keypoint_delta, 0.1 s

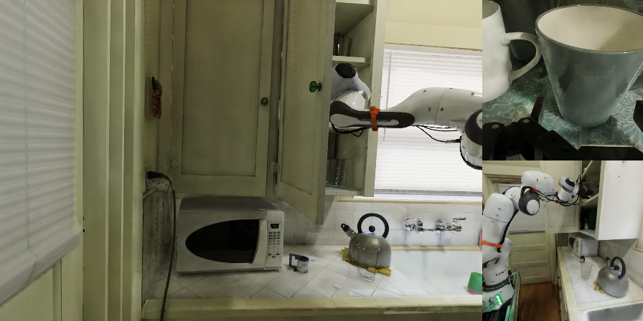R 285 -150 1185, -16 35 92, 99 1 17, 88. Camera 545, 0 6 100, 100 -4 0

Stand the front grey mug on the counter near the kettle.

R496496527500499501500498501
